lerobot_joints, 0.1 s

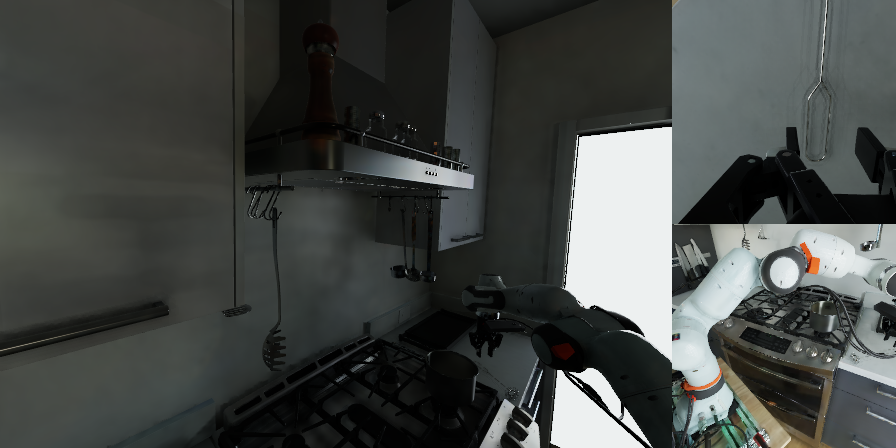R joints -18 49 -18 -62 15 109 -14, 673 -369 68, 0 1 -100, 37 93 1, 47. Camera -6 688 703, 89 -45 -9, -45 -89 2
{"j1.pos": -18.4, "j2.pos": 48.7, "j3.pos": -17.7, "j4.pos": -61.6, "j5.pos": 14.7, "j6.pos": 108.9, "j7.pos": -14.0, "grip.pos": 54}

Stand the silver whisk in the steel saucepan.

{"j1.pos": -18.2, "j2.pos": 49.1, "j3.pos": -17.7, "j4.pos": -62.1, "j5.pos": 14.6, "j6.pos": 109.8, "j7.pos": -14.0, "grip.pos": 54}
